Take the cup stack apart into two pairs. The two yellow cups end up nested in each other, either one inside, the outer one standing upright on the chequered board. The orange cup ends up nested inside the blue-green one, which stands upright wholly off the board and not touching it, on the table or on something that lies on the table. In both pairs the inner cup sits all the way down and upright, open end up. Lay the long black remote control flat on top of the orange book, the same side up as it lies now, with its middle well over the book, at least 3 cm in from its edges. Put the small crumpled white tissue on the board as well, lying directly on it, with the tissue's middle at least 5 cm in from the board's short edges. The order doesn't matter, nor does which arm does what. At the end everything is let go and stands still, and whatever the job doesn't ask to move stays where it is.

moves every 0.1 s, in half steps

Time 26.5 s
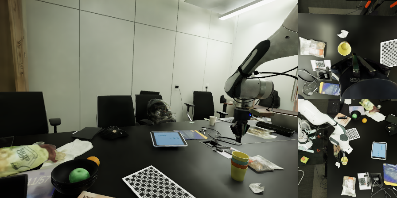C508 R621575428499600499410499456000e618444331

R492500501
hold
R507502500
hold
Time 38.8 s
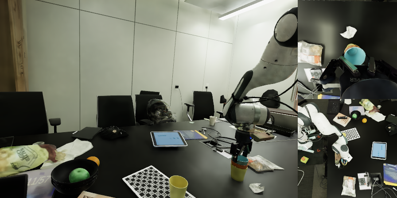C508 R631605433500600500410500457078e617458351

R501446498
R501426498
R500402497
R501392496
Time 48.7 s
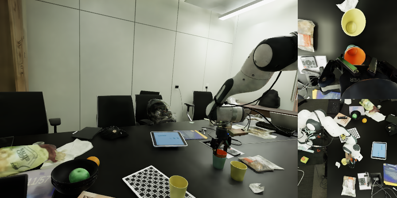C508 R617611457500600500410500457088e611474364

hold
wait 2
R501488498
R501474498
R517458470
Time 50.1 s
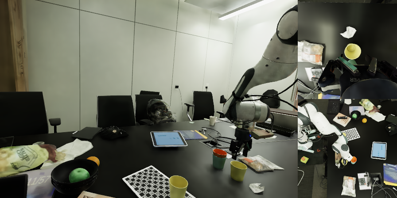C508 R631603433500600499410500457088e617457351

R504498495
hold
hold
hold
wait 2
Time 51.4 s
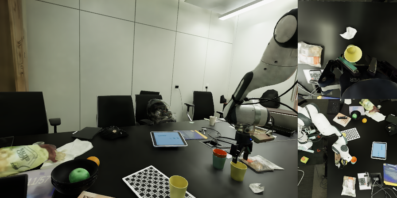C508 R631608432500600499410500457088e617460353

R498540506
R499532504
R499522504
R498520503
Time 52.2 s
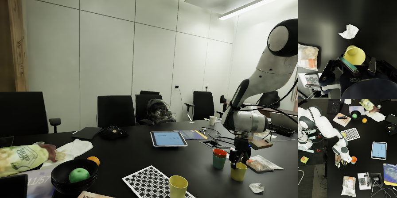C508 R631615433500600500410500457082e617464357

R499500502499500502460
R500500500500500500460
R497488500500500500460
R500478500500500500460
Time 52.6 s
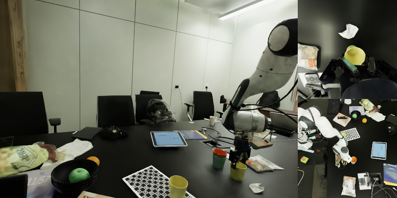C508 R631614433500600500410500457078e617463356

R487450490
R472432484
R435428467
R412436455
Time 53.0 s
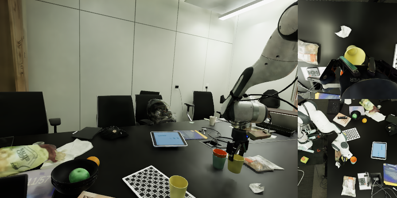C508 R621602429499600500410499457078e615455347

R396454446
R396464446
R398476447
R395478447
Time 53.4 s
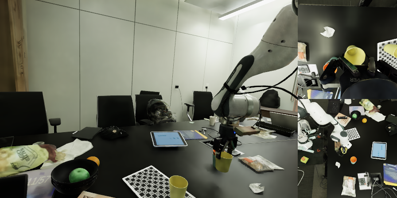C508 R598595418499600500410499457078e610448336

R392478448
R392478448
R394478449
R394480449
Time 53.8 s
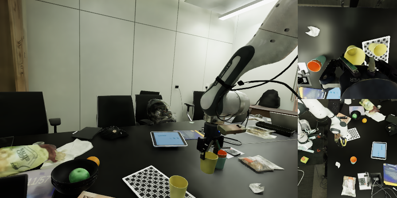C508 R574590407499600500410499456078e606445329

R392478450
R391480449
R397484451
R402488455
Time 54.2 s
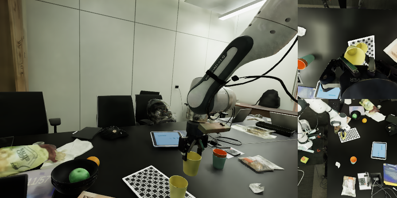C508 R551587396499600500410499457078e602444324

R425498467
R437506474
R467514488
R481514496
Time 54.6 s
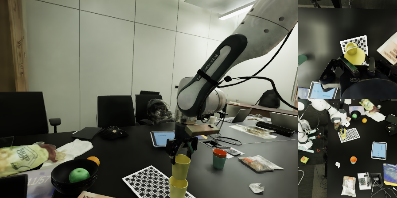C508 R540588391500600500410500457078e597445324

R496508502
hold
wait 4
R501510498
R501522498
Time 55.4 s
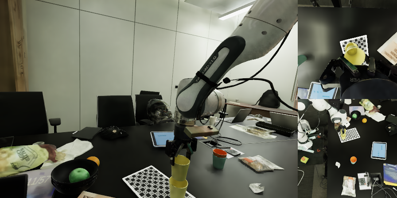C508 R540590391500600500410500457078e596447325

R500552500
R499572502
R499568504
R498550503
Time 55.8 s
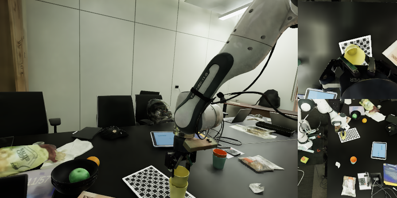C508 R540602391500600500410500457078e590452330

R498530503
R499528502
R499526502
R499522502
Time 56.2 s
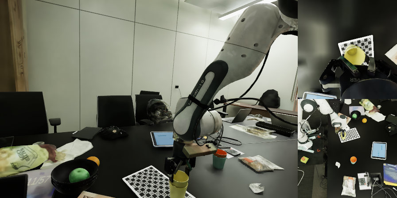C508 R540608391500600500410500457078e588455333

R499512502500500500514
R498506503500500500510
R499502502500500500510
R500502500500500500505
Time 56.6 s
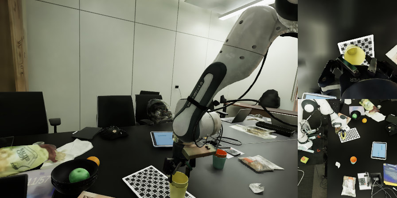C508 R540609391500600500410500457088e587455334

hold
hold
R502488501
R502474501
R519444504500502500487
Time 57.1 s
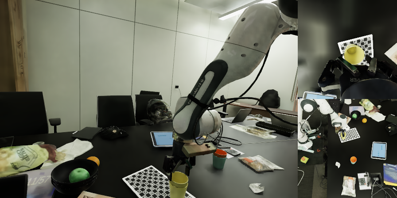C508 R540605391499600500410499457087e589453332

R538426506500502500487
R584442515501508498489
R615470520501514498500
R633508526501520498500
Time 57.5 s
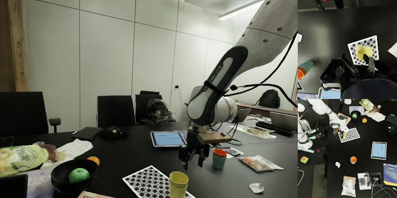C508 R558596395500600500406500466074e599446328

R624518527500522500500
R618528525499524502500
R621532528502526501500
R621534528502528501500
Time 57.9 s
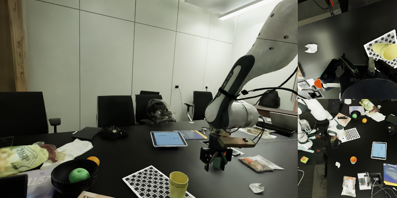C508 R585602401500600500401500485074e605447333

R618534525500528500500
R619532528500528500500
R620532529500528500500
R620532529500526500500
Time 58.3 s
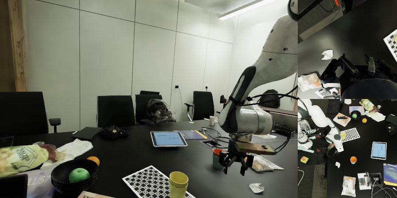C508 R610608406500600500400500507074e611451341

R617532530500524500500
R613532529500520500500
R610532526500518500500
R589526524502514501500
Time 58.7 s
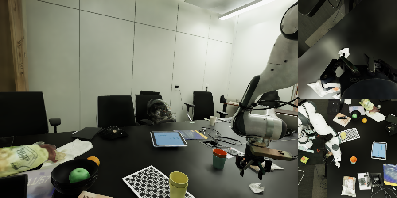C508 R635615411500600500403500522074e618456349

R570520519502508501500
R538512513
R523508509
R508504503
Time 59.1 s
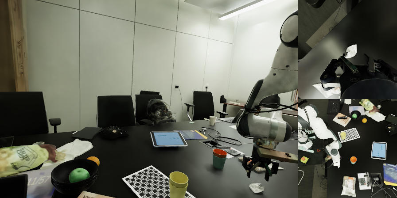C508 R643617414500600500403500525074e622459353

hold
hold
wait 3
R500512500
R499526502
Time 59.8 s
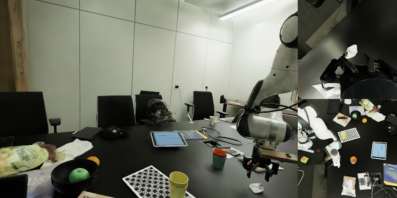C508 R643619413499600500403499525074e623460354

R500546503500496500500
R501556506
R502544504
R501528506
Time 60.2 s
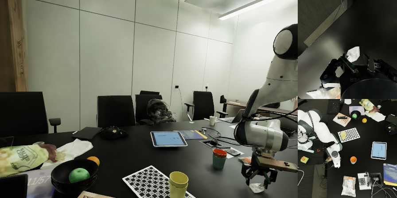C508 R643628414499600500403500523074e624467360

R498516503
R499518502
R502514501
R502506501
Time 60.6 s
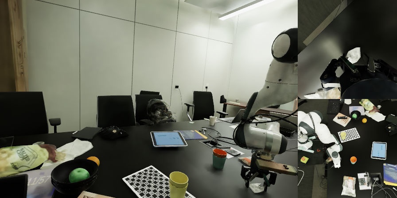C508 R643631414499600500403500523074e625469361

R500498503500498500460
R500498500500498500460
R500498500500500500460
R500498500500500500460
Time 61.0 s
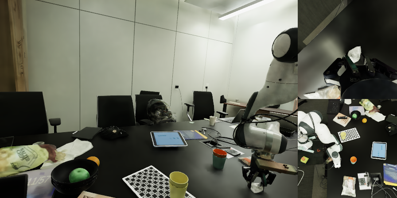C508 R643630414499600500403499522050e625468361

R498500499500500500460
R498502499500500500460
R498490499500500500460
R498478499500500500460
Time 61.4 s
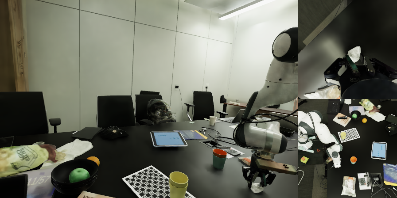C508 R643630414499600500403499522048e624467360

R487446500
R476422502
R432422502498496499490
R402436502
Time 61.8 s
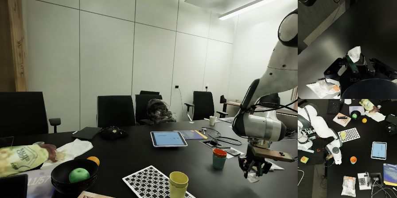C508 R633616415499600500402499521048e619458352

R380466504500494497490
R382480505501492498490
R385494507501492498490
R380496511500492500490
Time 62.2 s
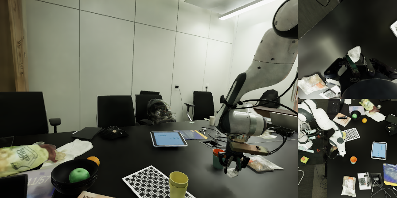C508 R607612415500600500401500514048e607456347

R374500512500492500490
R379502512500492500490
R380502511501492498490
R377500511500492500490
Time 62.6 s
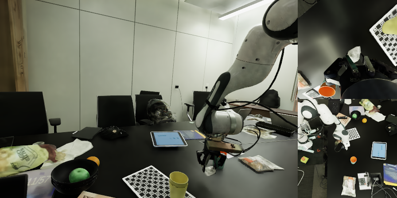C508 R580613417500600500400500508048e596459346

R376500513500490500490
R378500514500490500490
R379502512501492498490
R377502511501492498490
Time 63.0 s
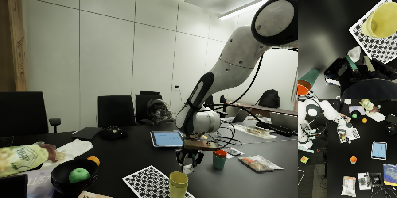C508 R553613418500600500400500500048e586464344

R376502513500492500490
R377502516498492499490
R382506515498494499490
R386510513500496500490
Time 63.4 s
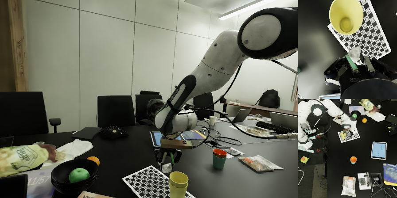C508 R528614419500600500400500494048e576472344

R410514511500496500490
R432516512
R462516511
R477516508
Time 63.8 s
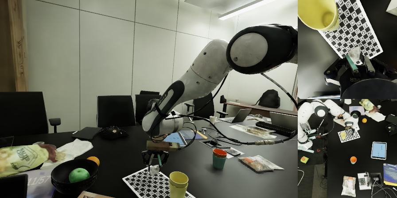C508 R515618420500600499400500493048e571480345

R494508505
R496498505
R498494503
R500496503
R500496503
R500496503
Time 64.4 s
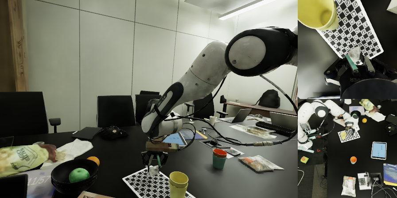C508 R515619421500600499400500493048e570481346

hold
hold
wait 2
R500514500
R500528500
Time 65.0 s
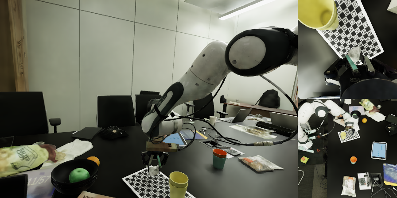C508 R515620420500600499400500493048e570482346

R499540502
R495540504
R495530504
R495524504
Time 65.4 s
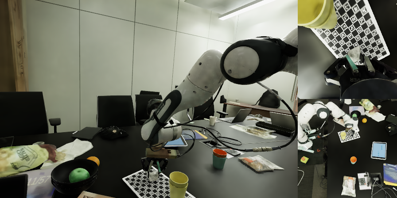C508 R515627420500600499400500493048e569487347

R496514502502498501527
R496506502502498501527
R497502500500500500527
R499500502500500500520
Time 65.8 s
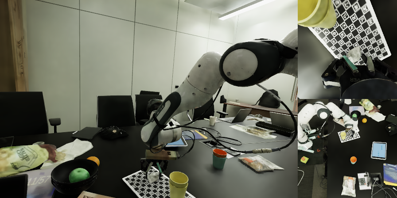C508 R515628421500600500400500492069e569488348

R499500502500500500511
hold
hold
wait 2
R500488500
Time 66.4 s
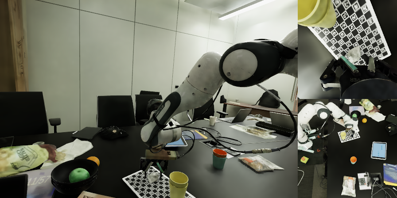C508 R515628421500600500400500492075e569487347

R500474500
R501438498500500500513
R502412497500500500513
R504386495498500499510
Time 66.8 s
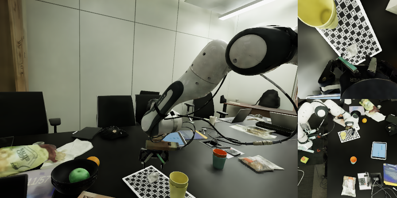C508 R514614421499600500400499492088e571479344

R506376495
R505378496
R506384495
R505410496
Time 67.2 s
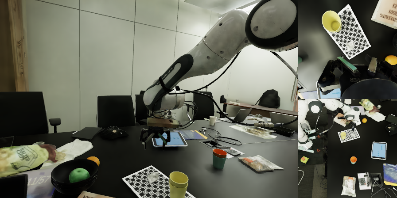C508 R514589421499600500400499492088e577466338

R505428496
R504458498
R504472498
R506490499
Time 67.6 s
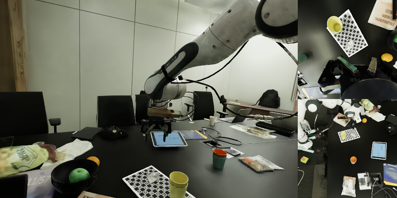C508 R514580421500600500400500492088e580462336

R503496500
hold
hold
hold
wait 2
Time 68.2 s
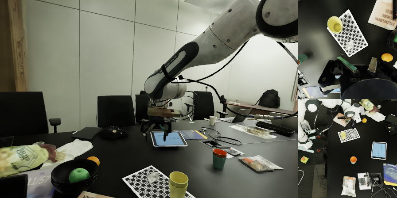C508 R514580421500600500400500492088e580462336

hold
hold
hold
hold
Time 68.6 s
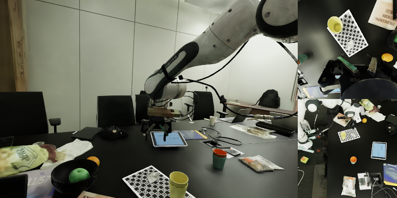C508 R514580421500600500400500492088e580462336

hold
hold
hold
hold
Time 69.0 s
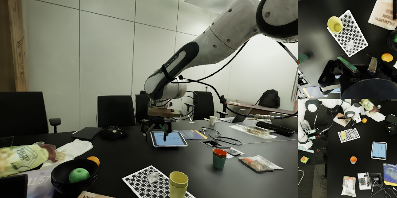C508 R514580421500600500400500492088e580462336

hold
hold
hold
hold
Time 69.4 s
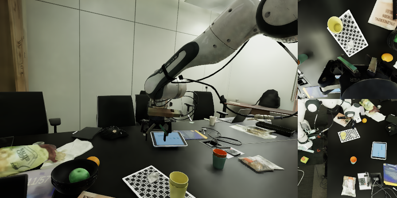C508 R514580421500600500400500492088e580462336

done
